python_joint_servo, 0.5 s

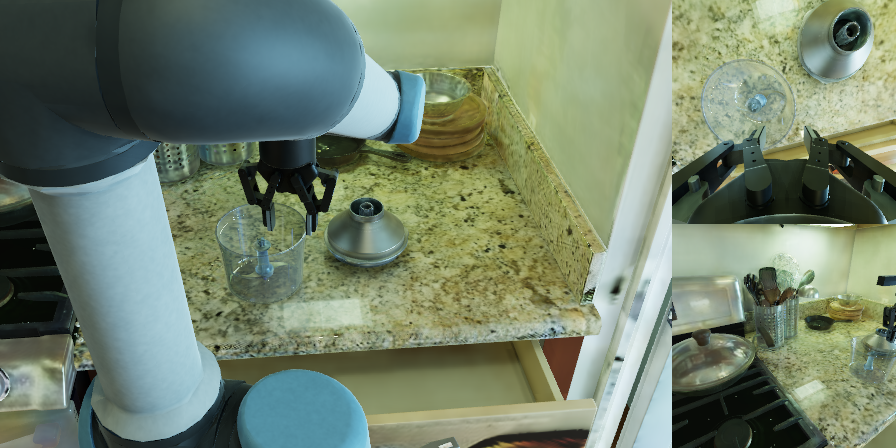R joints -197 -95 126 -121 -90 -4, 416 16 143, -1 1 -100, -22 -98 0, 48. Camera -421 -6 763, 80 -4 -60, -5 -100 0
arm.servo_j([-3.433, -1.656, 2.205, -2.104, -1.569, -0.068])
arm.gripper.move(0.048)

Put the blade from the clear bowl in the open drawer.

arm.servo_j([-3.310, -1.569, 2.129, -2.128, -1.570, -0.172])
